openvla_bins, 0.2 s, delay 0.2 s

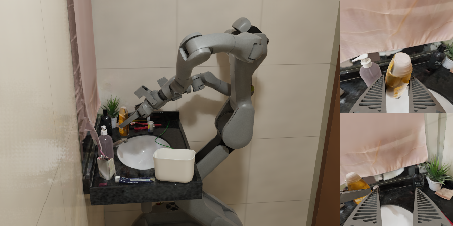R -169 -30 1986, -92 40 0, -6 -12 99, 90. L -226 49 1852, -77 54 33, 16 -33 93, 61. Camera 836, 0 -94 -34

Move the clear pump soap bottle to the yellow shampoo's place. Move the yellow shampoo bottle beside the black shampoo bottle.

131 124 135 126 132 129 196 125 124 136 129 131 129 45
